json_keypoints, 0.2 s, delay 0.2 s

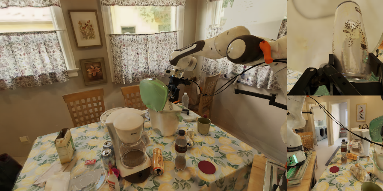R 668 -237 274, 10 48 -87, -93 35 8, 60. Camera 156 550 687, 64 -67 -37, -74 -67 -7
{"arm": {"points": [655.2, -294.0, 379.0, 705.3, -251.0, 271.0, 630.2, -222.6, 277.5]}}

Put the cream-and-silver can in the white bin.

{"arm": {"points": [669.7, -294.5, 297.8, 727.1, -239.3, 199.5, 649.3, -219.8, 197.7]}}
